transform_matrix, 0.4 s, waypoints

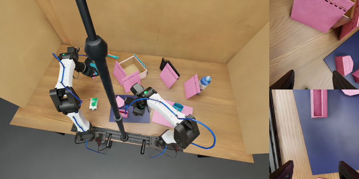R 168 -47 146, -6 24 -97, 98 -16 -10, 59. L 389 251 219, 27 -50 -82, -52 -79 31, 47. Camera -126 -47 1003, 46 2 -89, 8 -100 1
right matrix: 0.183 0.981 -0.061 0.168 0.957 -0.164 0.239 -0.047 0.224 -0.103 -0.969 0.146; gripper: 0.059
left matrix: 0.809 -0.524 0.268 0.389 -0.346 -0.792 -0.503 0.251 0.476 0.314 -0.821 0.219; gripper: 0.047

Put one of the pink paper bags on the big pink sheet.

right matrix: 0.122 0.992 0.013 0.179 0.968 -0.122 0.217 0.039 0.217 -0.014 -0.976 0.138; gripper: 0.060
left matrix: 0.809 -0.524 0.268 0.390 -0.346 -0.792 -0.504 0.251 0.476 0.315 -0.821 0.219; gripper: 0.046
